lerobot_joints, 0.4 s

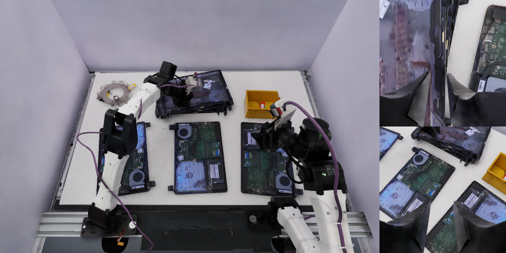R joints 1 37 56 -43 -29 -11, 213 -223 297, 79 50 -35, 53 -85 -2, 36. L joints -25 140 124 -40 34 46, 503 -4 87, 20 -70 -69, -98 -19 -10, 28. Camera -165 -11 950, 53 0 -85, -4 -100 -3
{"right_j1.pos": 1.2, "right_j2.pos": 37.4, "right_j3.pos": 56.0, "right_j4.pos": -42.9, "right_j5.pos": -28.8, "right_j6.pos": -11.0, "right_grip.pos": 38, "left_j1.pos": -25.0, "left_j2.pos": 140.2, "left_j3.pos": 124.5, "left_j4.pos": -39.6, "left_j5.pos": 33.9, "left_j6.pos": 45.8, "left_grip.pos": 30}

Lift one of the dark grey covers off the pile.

{"right_j1.pos": 2.1, "right_j2.pos": 37.5, "right_j3.pos": 54.3, "right_j4.pos": -41.4, "right_j5.pos": -29.6, "right_j6.pos": -12.1, "right_grip.pos": 38, "left_j1.pos": -25.1, "left_j2.pos": 139.8, "left_j3.pos": 124.7, "left_j4.pos": -40.1, "left_j5.pos": 34.8, "left_j6.pos": 46.3, "left_grip.pos": 30}
